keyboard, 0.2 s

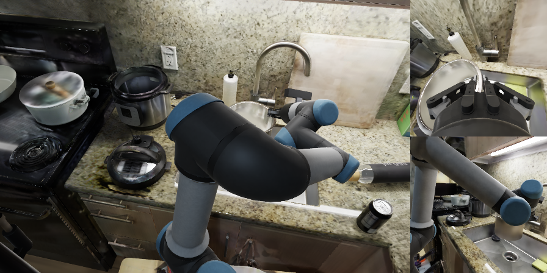R 259 703 793, -29 65 70, 95 29 12, 14. Camera 849, 0 72 69, 100 1 0

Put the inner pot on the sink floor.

> d5 f44 s1 x14
